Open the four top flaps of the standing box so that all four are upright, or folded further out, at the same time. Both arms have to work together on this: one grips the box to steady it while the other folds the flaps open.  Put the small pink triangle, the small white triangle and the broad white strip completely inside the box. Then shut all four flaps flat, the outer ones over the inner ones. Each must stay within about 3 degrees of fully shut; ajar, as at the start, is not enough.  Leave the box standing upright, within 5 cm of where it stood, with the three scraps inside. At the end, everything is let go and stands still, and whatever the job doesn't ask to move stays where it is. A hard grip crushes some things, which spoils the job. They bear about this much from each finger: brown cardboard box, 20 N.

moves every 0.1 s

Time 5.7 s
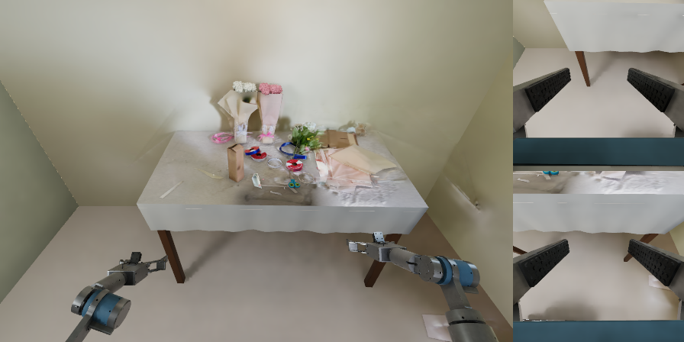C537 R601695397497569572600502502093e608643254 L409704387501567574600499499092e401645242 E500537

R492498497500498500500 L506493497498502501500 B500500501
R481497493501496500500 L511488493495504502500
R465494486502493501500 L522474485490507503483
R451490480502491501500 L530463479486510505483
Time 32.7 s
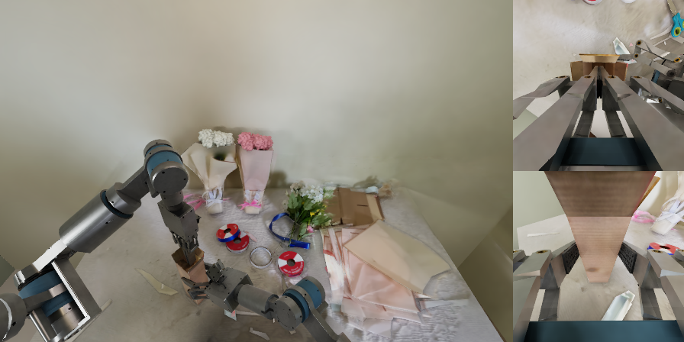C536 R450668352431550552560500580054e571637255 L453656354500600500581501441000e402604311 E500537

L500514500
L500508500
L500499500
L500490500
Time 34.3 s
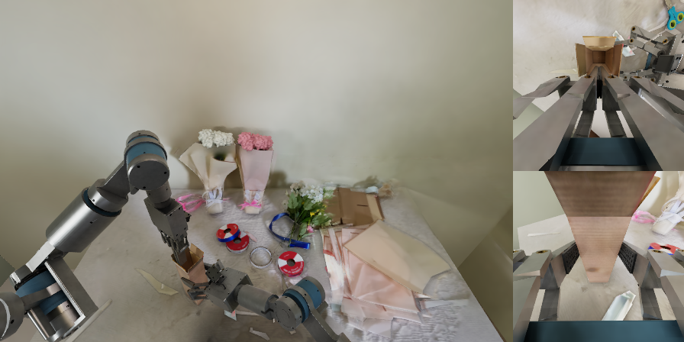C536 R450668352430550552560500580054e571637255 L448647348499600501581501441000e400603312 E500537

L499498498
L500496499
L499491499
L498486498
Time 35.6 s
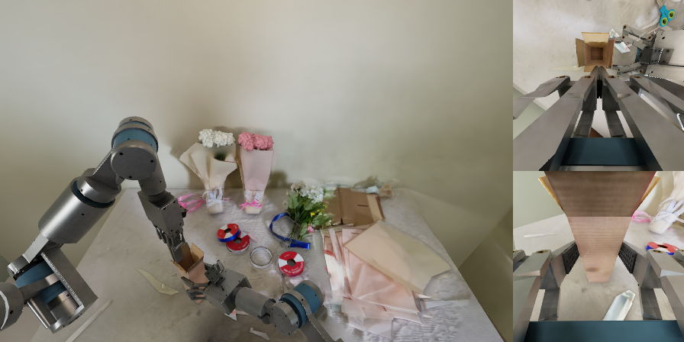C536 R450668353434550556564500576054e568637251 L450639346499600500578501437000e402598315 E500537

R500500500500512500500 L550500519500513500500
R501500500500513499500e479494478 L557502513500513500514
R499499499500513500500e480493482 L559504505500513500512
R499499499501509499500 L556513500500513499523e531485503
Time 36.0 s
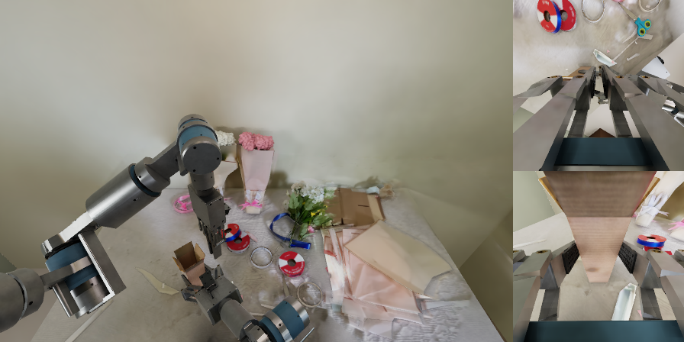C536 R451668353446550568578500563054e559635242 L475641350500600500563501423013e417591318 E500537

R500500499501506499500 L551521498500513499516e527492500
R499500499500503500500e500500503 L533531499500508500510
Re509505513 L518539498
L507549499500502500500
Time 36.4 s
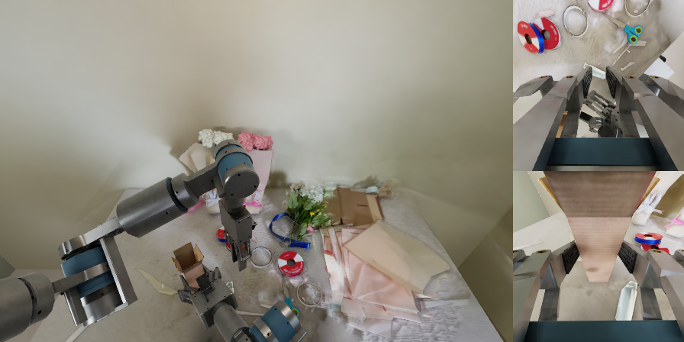C536 R450668353449550570581500559054e557634241 L488655350500600501555500417024e423592316 E500537

L502555499
L500557499
Re511505516 L501558499500501500500e503531480
Re513505519 L500551499e506529480
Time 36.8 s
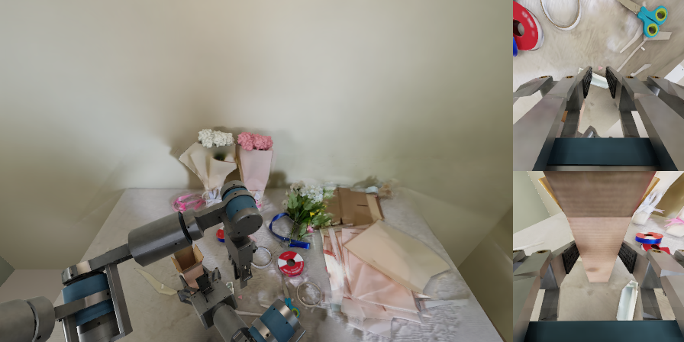C536 R450668352449550570581500559054e559635243 L487680350499600501553501416024e423603310 E500537

L500545498
L500529499
L500516499
Re510503515 L500507500e505507493
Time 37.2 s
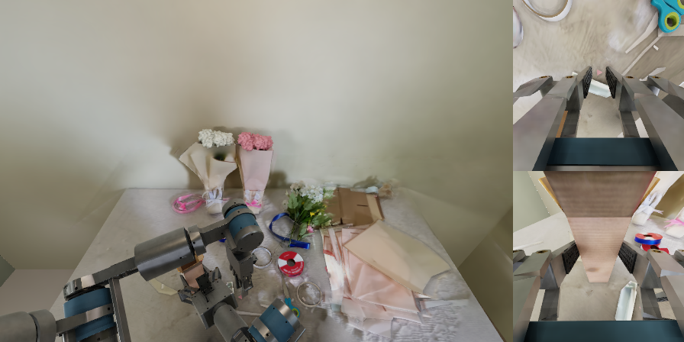C536 R450668353449550570581500559054e560635245 L488690350500600501554501416024e423608307 E500537

Re509503513 Le505505495
hold
hold
hold
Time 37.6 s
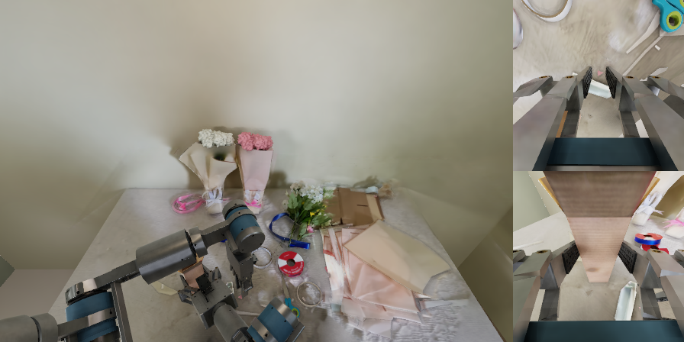C536 R450668353449550570581500559054e561635247 L488691350500600501554501416024e424609306 E500537

hold
hold
hold
hold
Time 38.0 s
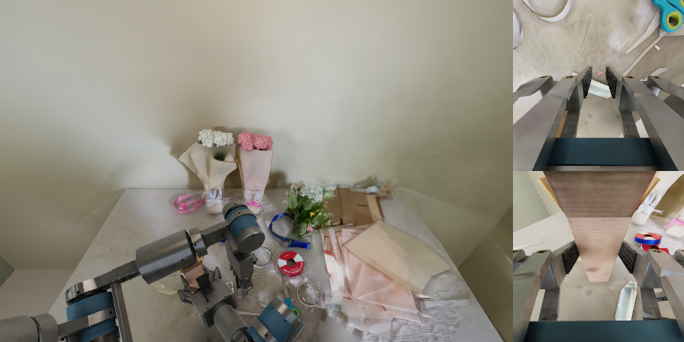C536 R450668353449550570581500559054e562636248 L488691350500600501554501416024e424609305 E500537

hold
L500505498500501500500
L500510496
L500511497
L500511499
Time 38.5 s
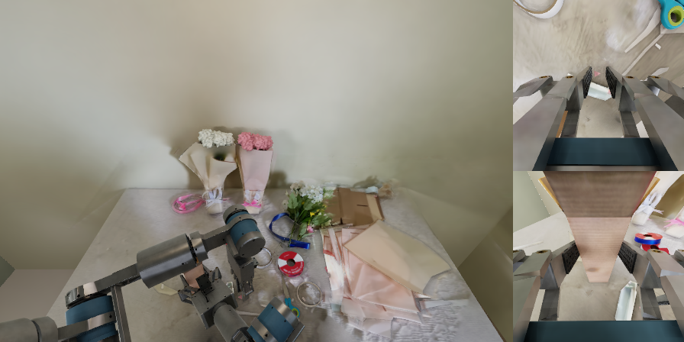C536 R450668353449550570581500559054e562636248 L488694349500600501553501415024e424610304 E500537

L500510500e506506493
L500508500e507506493
L500506499
L500504500
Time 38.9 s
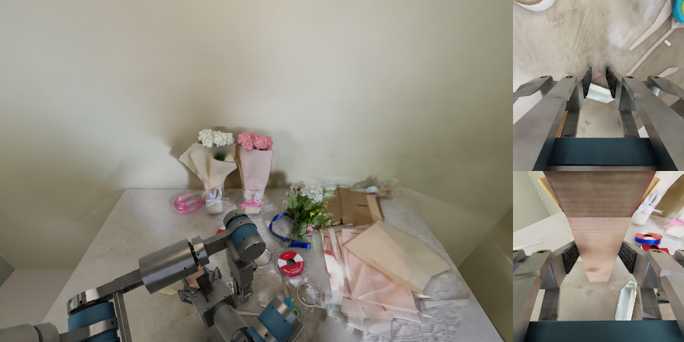C536 R450668353449550570581500559054e562636248 L487697349499600501553501415025e425612302 E500537

L500503500
L500502500
hold
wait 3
L500500500500501500495
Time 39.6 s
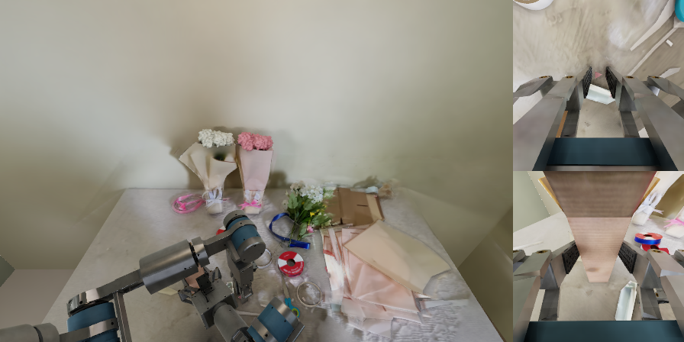C536 R450668353449550570581500559054e562636248 L487698349499600501553501415024e425612302 E500537

L500501500500501500495
L500501500500500500490
L501500500500500500490
L500500500500500500491
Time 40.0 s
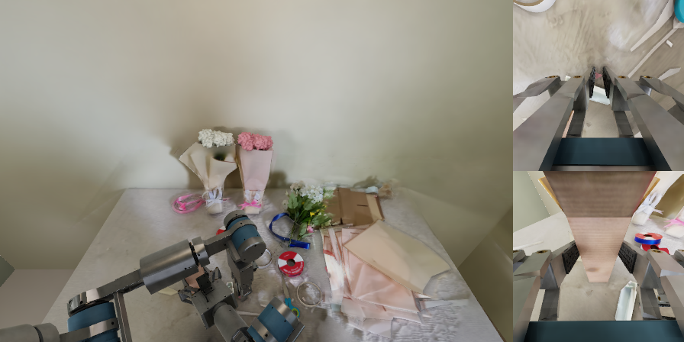C536 R450668353449550570581500559054e562636248 L488698349499600501552501415013e425612302 E500537

L500500499499500500494
L500499499500500500494
L501500500500500500495
L500501499499500500495
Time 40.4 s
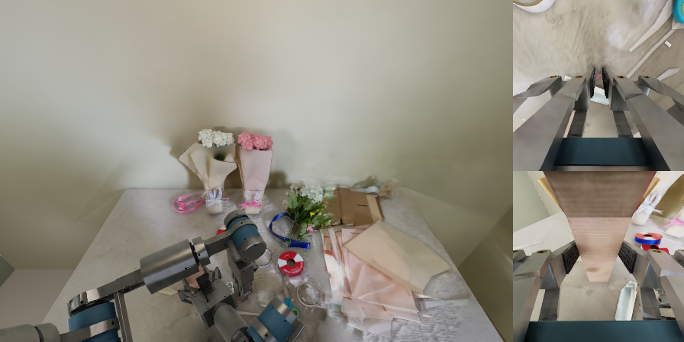C536 R450668353449550570581500559054e562636248 L488698349500600501552501415011e426612302 E500537

L500499500500500500505
hold
hold
hold
L500495500
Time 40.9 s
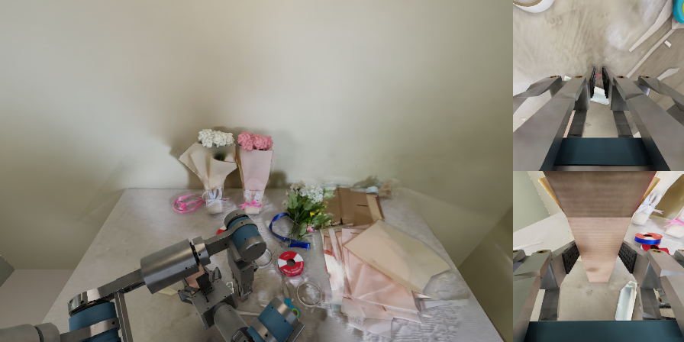C536 R450668353449550570581500559054e562636248 L488698349499600501552501415011e426612303 E500537

L500489500
L500474500
Re507501511 L500462501
R500500500500497500500e515503520 L500449501
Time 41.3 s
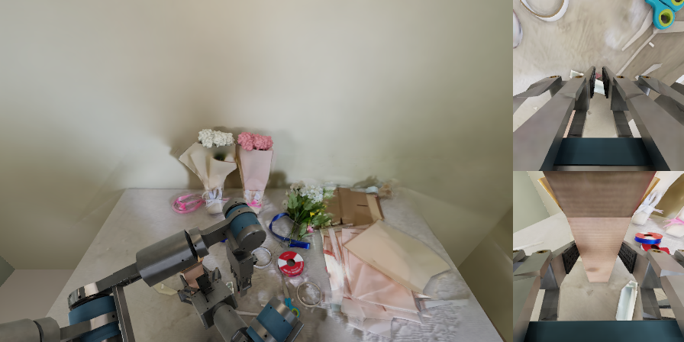C536 R450668352448550569580500560054e564636251 L487685348499600500552501415011e426609305 E500537

R501500501501494500500 L500440501
R501501500500491500500 L501438501
R500500500500488500500 L500437500
R500500500499488501500 L500437501
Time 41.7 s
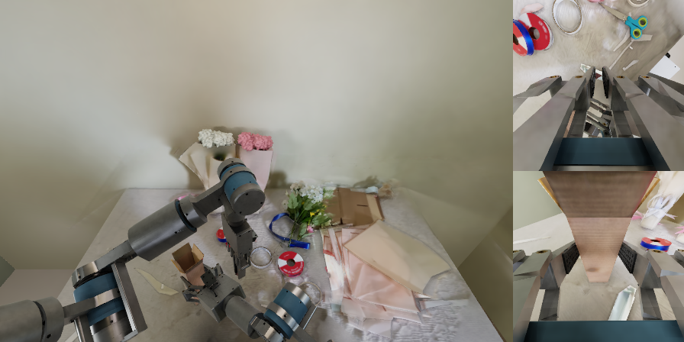C536 R450668352438550561570500571054e573637261 L487659349499600500553501415011e428600311 E500537

R501501501500488500500 L500437501
R501502501500491500500e525494533 L495444501500499500500e497464519
R502502501499494500500e518494524 L490452502501497500500e488465520
R502502501499496500500 L471476504501492500500
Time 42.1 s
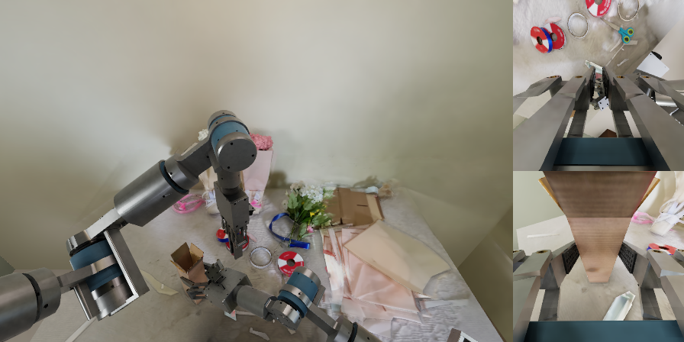C536 R450667352431549553561500580054e582635271 L484637349500600500556500417011e427588317 E500537

R501502501 L456500505500488500500
R501502499 L451509504500486500500
L450510504500486500500e457513500
Re498501497 L453509504500487500500e459510499
